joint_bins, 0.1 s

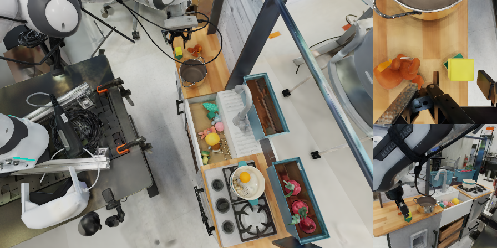R joints 39 81 -20 -49 7 116 -52, 652 300 57, -3 -29 -96, -99 13 -1, 54. Camera 450 -341 883, 11 30 -95, 93 -35 0

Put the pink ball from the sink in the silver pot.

128 115 126 110 131 135 135 153
